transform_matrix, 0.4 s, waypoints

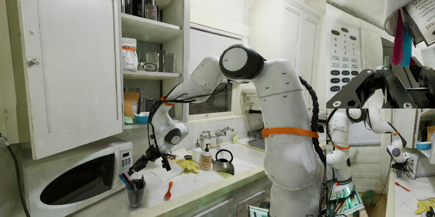R 619 -64 156, 67 42 -61, -46 88 10, 34. Camera 179 560 541, 39 -91 -10, -92 -39 0
matrix: -0.585 -0.458 0.669 0.619 -0.211 0.883 0.419 -0.064 -0.783 0.104 -0.614 0.156; gripper: 0.034

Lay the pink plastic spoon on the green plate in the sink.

matrix: -0.576 -0.470 0.669 0.644 -0.206 0.875 0.438 -0.046 -0.792 0.114 -0.600 0.135; gripper: 0.035
